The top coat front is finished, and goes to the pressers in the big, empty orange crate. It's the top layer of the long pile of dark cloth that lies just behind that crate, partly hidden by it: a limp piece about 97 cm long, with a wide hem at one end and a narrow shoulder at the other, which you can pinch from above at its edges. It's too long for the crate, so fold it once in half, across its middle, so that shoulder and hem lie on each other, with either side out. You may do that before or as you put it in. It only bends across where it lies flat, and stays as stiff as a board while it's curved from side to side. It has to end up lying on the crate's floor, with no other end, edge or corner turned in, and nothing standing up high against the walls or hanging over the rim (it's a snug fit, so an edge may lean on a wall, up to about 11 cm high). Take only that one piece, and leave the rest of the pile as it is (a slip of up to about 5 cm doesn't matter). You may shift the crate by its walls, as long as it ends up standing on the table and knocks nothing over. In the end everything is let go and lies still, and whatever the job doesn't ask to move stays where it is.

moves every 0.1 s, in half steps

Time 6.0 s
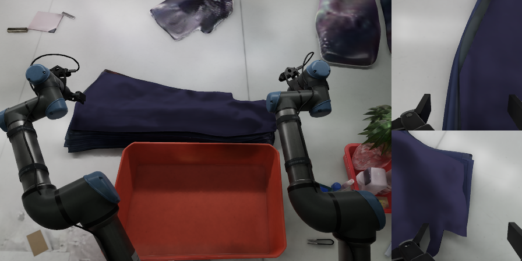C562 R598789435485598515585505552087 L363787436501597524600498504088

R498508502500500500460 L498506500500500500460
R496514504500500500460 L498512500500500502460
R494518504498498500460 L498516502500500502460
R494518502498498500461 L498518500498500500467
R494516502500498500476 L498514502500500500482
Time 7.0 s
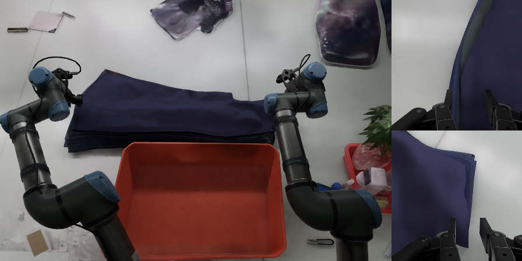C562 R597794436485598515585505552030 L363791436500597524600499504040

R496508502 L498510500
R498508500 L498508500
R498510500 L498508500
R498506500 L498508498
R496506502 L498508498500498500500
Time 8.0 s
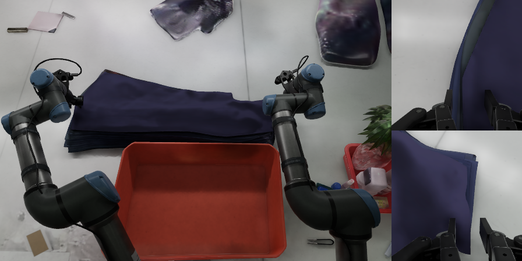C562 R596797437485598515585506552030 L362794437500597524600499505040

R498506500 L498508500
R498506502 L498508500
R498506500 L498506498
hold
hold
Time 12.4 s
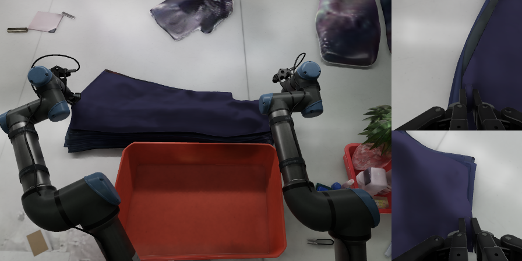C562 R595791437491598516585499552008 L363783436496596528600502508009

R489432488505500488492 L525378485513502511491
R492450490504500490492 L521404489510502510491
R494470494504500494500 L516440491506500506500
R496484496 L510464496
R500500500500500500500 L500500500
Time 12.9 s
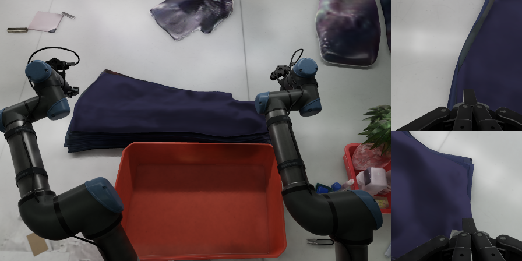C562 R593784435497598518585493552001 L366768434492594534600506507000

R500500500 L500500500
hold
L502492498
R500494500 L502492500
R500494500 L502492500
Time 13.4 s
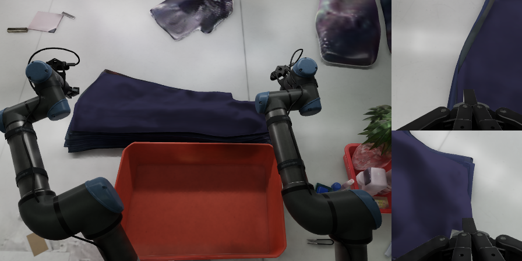C562 R593784435497598517585494552001 L366768434491594534600506507000

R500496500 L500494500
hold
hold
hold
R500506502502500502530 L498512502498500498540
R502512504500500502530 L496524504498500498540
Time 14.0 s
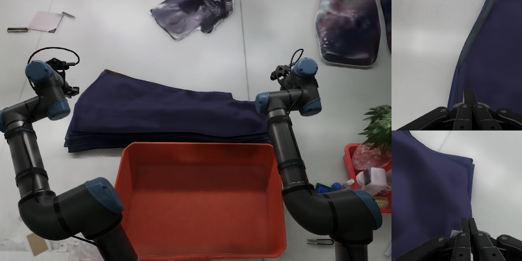C562 R593784435496598518585494552009 L366769434492594534600506507006

R502516504500500504528 L496534504496500496539
R502518504498500504515 L494538502496500496528
R502522502 L494538502496498496516
R502522504498498504500 L492536504496498496500
R502520502 L492534504
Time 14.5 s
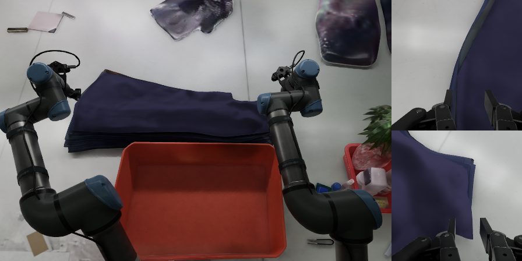C562 R594787436493598517585497552030 L365776435494595531600504508040

R502522504498498504500 L492536504496500496500
R502520504498500504500 L494538502496500496500
R504522504 L494538502496500496500
R502520502498500504500 L494534502496500496500
R502518502 L494530504
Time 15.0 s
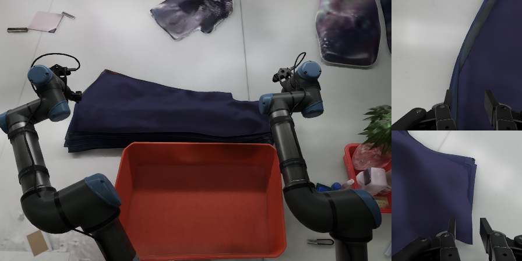C562 R594791436490598517585500553030 L364782435496596529600502508040

R502518502 L496528502
R502514502500500502500 L496524502498500498500
R502516502 L496524500
R500516502498500504500 L496524502496500498500
R500514502 L496522500
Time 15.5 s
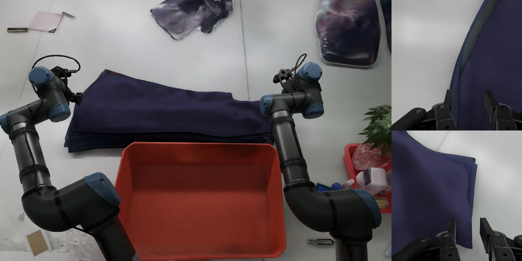C562 R595793437488598516585502552030 L363787436497596527600501508040

R500512500 L496520500496500498500
R502512500 L498516500
R502512500 L498518500
R502510502500498502500 L498516500
R500510502 L498516500498500498500
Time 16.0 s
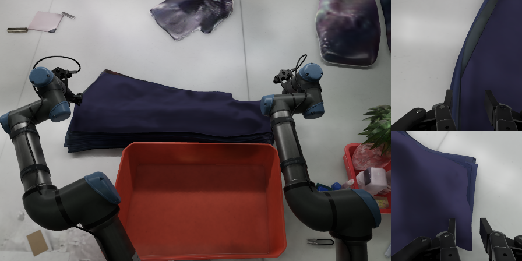C562 R595795437487598516585503553030 L363789436498596526600500508040

R500512500 L498516500
R500510500 L498514500
R500508500 L498512500
R500504502 L496512500
R500506502 L498514500
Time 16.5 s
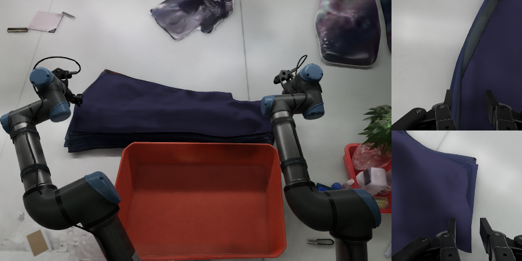C562 R595795437486598516585503553030 L362791436498597526600500508040

R500510500498500502500 L498514500498500498500
R500508500 L498514500
R502508500 L498512500
R502508500 L498510500
R502508500 L498510500
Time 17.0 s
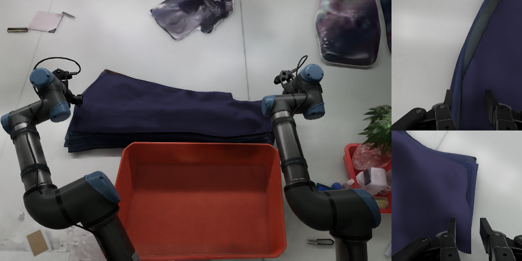C562 R595796437485598516585504553030 L362792437499597525600499508040

R500508500 L498512500
R500508500 L498512500498500498500
R500510500 L498514500
R500508500 L498510500
R500508500 L498506500
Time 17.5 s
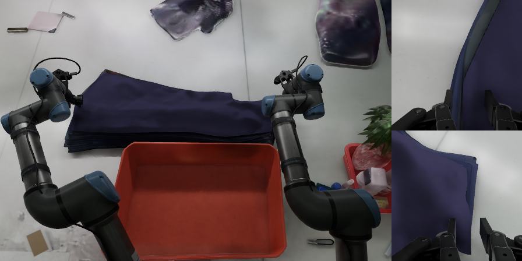C562 R595797437485598516585504553030 L362793437499597524600499508040

R500506500 L500506500
R500506500 L500506498
L500504498
hold
hold
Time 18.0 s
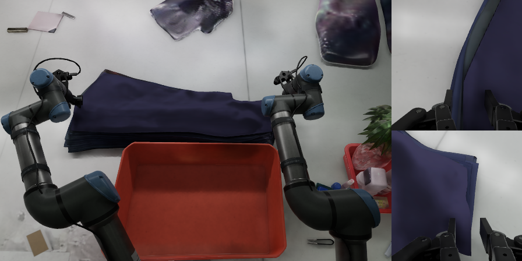C562 R595797437485598516585504553030 L362794437500597524600498508040

hold
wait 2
L500502500
R500504500 L500504502
R498506502 L500506502
R498508502 L500510502
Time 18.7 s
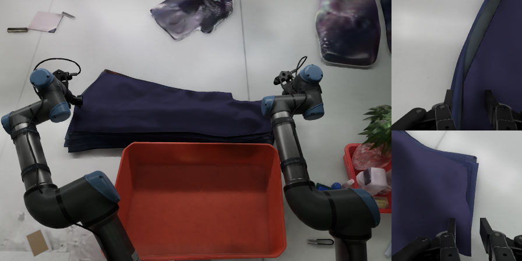C562 R595798438485598516585504553030 L362794437500597524600498508040

R498508502 L500510502
R498506500 L500512502
R498508500 L502512502
R498508500 L502510502
R498506500500500502470 L502508502500498500460
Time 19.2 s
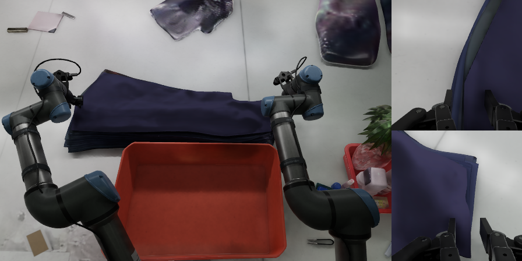C562 R595799438485598516585504553029 L362795437499597524600498509040

R498504498500500502470 L502508500500498500460
R500504498500500500472 L502508500500500500460
R502504498498500500488 L500508496498500500475
R502500500498500500492 L500506498498500500490
R502502500500500500492 L500506498498500498491
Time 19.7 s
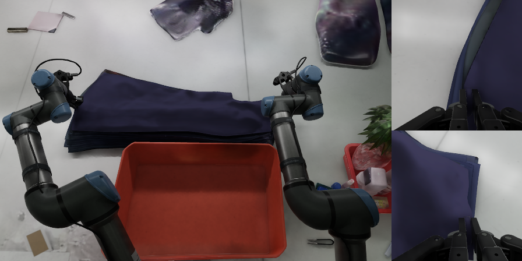C562 R595799438484598515585505553009 L362796438499597524600498509009

R502502500500500500492 L500506498500500500491
L500506498500500500491
L500506498
L500504498
L500506498
L500506498
R500500500 L500500500
hold
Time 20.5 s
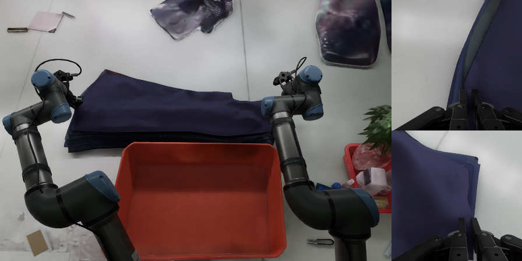C562 R595799438484598516585505553009 L362795438499597525600498509009

hold
hold
hold
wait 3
R498478500498502496492 L502478500502500500491
R496456500498504494492 L506454500
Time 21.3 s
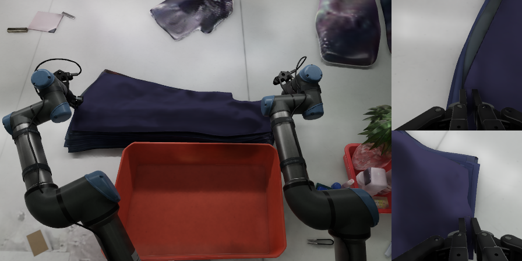C562 R595797438486598515585504553009 L362794437499597525600498509009

R496462500498504494492 L504458500
R496484500 L502476500
R496496502 L502494500
R496500502 L502494500
R496500500 L502494502
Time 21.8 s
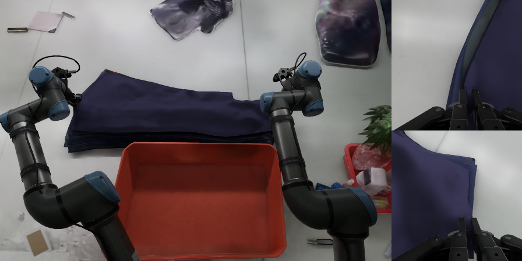C562 R595794438488598514586503551009 L362790437499597525600498509009

R496498500 L502494502
R496498500 L502496502
R498494502
hold
hold
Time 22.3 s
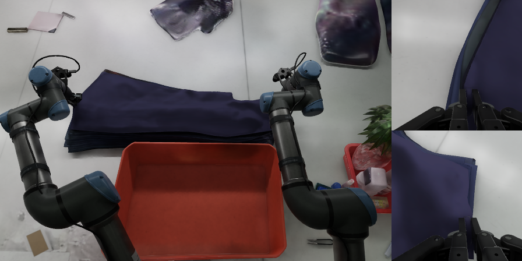C562 R594794438488598514586503551009 L362790438499597525600498509009

hold
hold
hold
hold
hold
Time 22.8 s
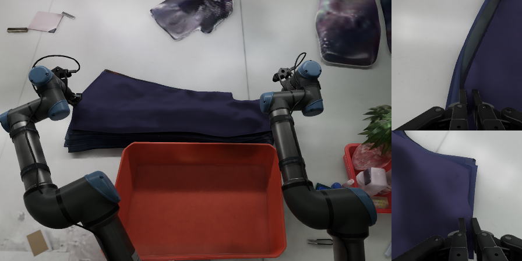C562 R594794438488598514586503551009 L363790438499597525600498509009

hold
hold
hold
hold
R496478496 L504466496506500498491
R492454494500500498492 L506432494508502496491
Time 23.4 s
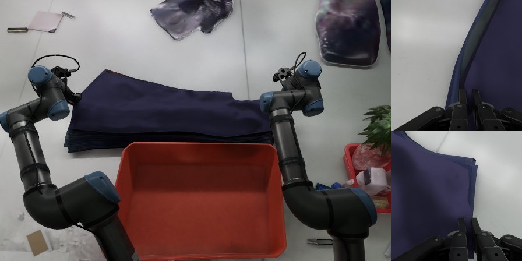C562 R594792438488598514586503552009 L363786437500596527600497509009

R490452494 L508430492508502496491
R494468496 L506456494504502498491
R498482496502502498492 L506470494504500500491
R498482496 L506470494504500500491
R496482496 L506470494504500500491
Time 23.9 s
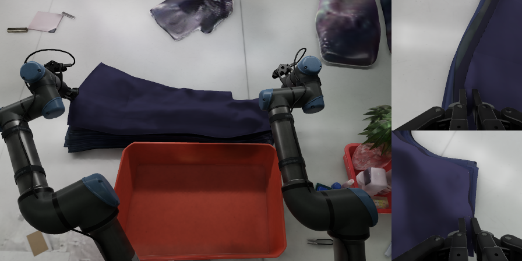C562 R593786437489598515586502551009 L365775436502595531600496507009

R498484496502500498492 L506472494504502498491
R498482496 L504472494
R498486496 L504476494504502500491
R500486496 L504476494
R500486494502502498492 L506472494
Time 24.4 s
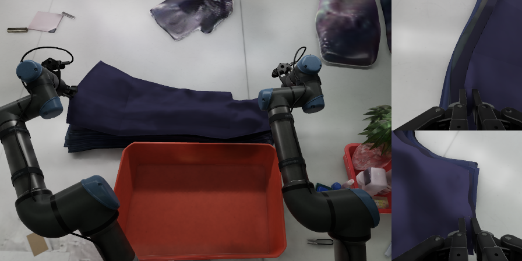C562 R592783436490598516586501551009 L367769435503594534600495506009

R500486494 L506472492502500502491
R500486494 L508468494504502502491
R502486496 L506470492
R502486494502500498492 L508472494504502502491
R500486494 L506472492
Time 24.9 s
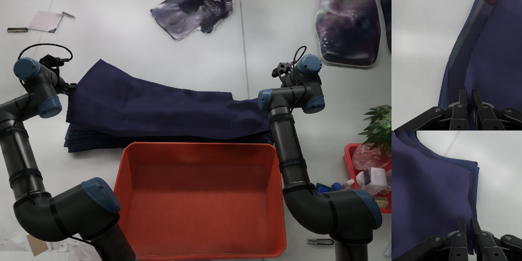C562 R591780434491598517586499551009 L369762433502593536600496505009

R500486496 L506476494
R502486496 L504474494502500502491
R502486492 L504472492504502502491
R502484492 L504470490
R502486492 L504472490
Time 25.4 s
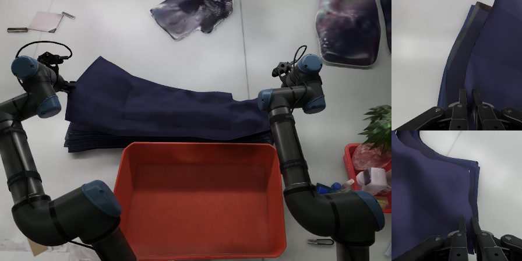C562 R591778433491598517586499551009 L370755432502592538600497504009

R502484492 L502472490502500502491
R502484490 L502468492
R502484492 L502468492504502502491
R502488494 L500476492
R501468484 L503442482504502502491
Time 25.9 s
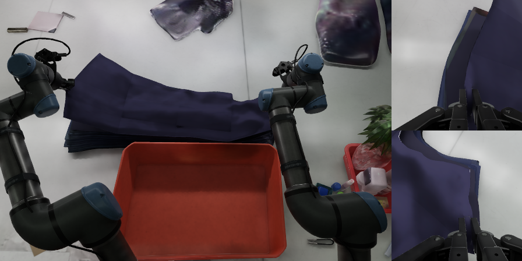C562 R591775431491598517586499551009 L372748430501592540600497503009

R501448474 L503410472504502504491
R500420466502500500492 L504378466
R502410468 L500378466
R500400466 L498380464
R500400466 L496380462502500502491
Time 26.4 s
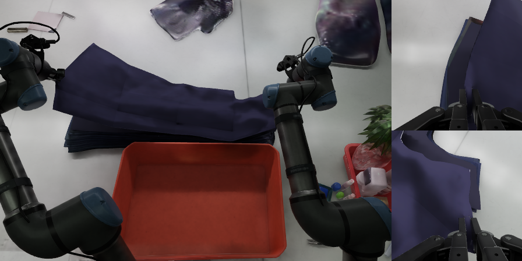C562 R590757424491598518586499551009 L373722422500591542600499502009

R496402456 L496382456
R496408450502500500492 L494386448
R494438456 L494422456
R499464470 L494454468500502502491
R499484478 L497478478
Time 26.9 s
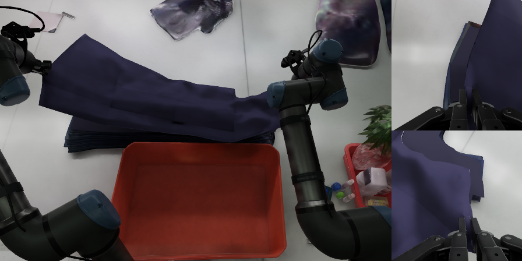C562 R588742415491598518586499551009 L373703413500590543600500501009

R499482478 L495478476
R499482478 L495478476
R499480480 L495478476
R499482480 L497478478
R499484480 L495480480
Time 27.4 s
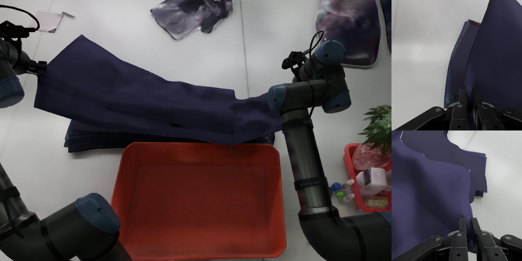C562 R587738410491598518586498551009 L373697408500591542600500501009

R497484478 L495478478
R497482478 L495478476502500502491
R497482476 L497478474
R497482478 L495480476
R497482476 L495480476
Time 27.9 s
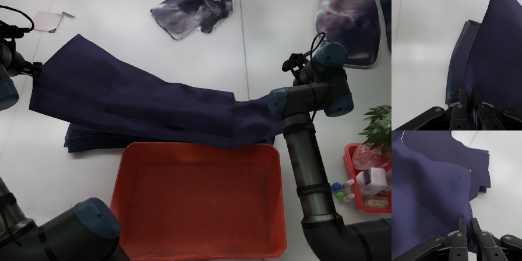C562 R586734405491598518586498551009 L372692403499590543600500501009

R497482476 L495480476
R497484476 L497478474
R497484480 L495482478
R497484478 L497480476
R497482476500502498492 L495482476500502500491
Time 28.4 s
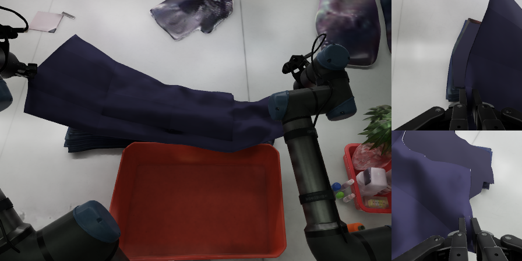C562 R585731400491598518586498551009 L372687398499590543600501501009

R497482474 L497480474
R495482476 L495482476
R495484476 L497480474
R495484476498502498492 L497480474
R497484474 L497478474
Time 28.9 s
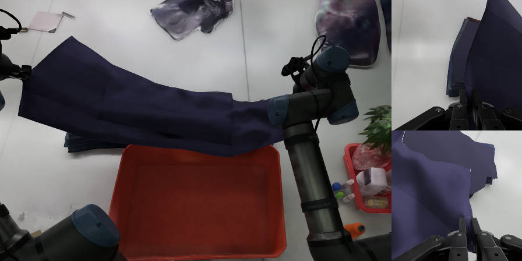C562 R583727395492598517586498551009 L372682392500590544600500500009

R497484476 L497482478
R495482476 L495482476500502502491
R495484478 L497480476
R495482476 L497480474
R495482476498500498492 L499482474
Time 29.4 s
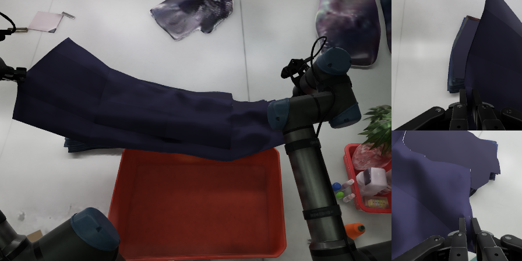C562 R581724390492598517586498550009 L373678387500590544600501499009

R495482474 L499480474
R493484476 L499480474
R495482476 L497482476
R495484478500502498492 L497480476
R484466451496504496492 L504460450502502502491
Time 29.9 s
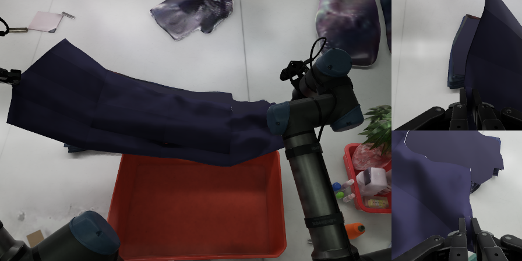C562 R579720384493599516586498550009 L373673381500590544600501499009

R470448425494504496492 L510440421
R477458441 L509454437
R493482476 L501484476
R504500500 L496502502
R504502500 L496502500
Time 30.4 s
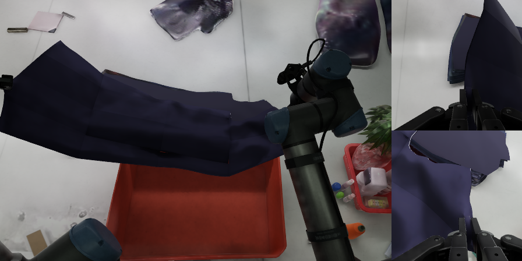C562 R575714375495599514587498549009 L375665372499589545600502498009

L496504500
L496504500
hold
hold
hold
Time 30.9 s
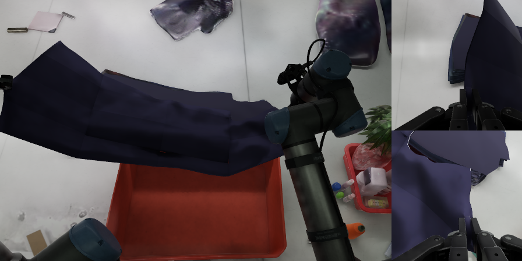C562 R576714375495599514587498549009 L374666372499590545600502498009

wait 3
R498504490 L499500488
R493508478 L501500476500502500491
R491512470 L500498468
R491512470502498500492 L502496468
R491512472 L500496468
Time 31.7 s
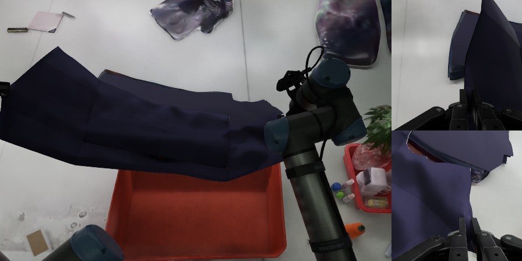C562 R574716370495599514587498549009 L374666366500590544600502497009

R491512472 L502496466
R491512472 L502496466
R491512472 L502496468
R489514473502500500492 L502496468
R489516473 L501496470500500502491
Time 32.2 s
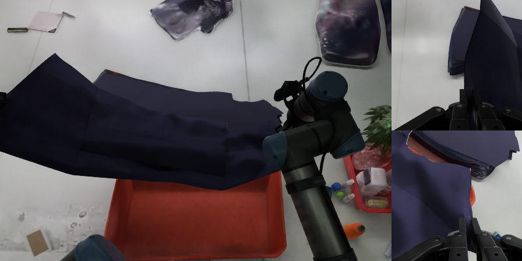C562 R572719364495599515587497550009 L374666359500590544600502497009

R491518472 L503498470
R491516474500498502492 L503498470
R491516474 L502498468
R489516475 L502496468
R489518473502498500492 L503496470
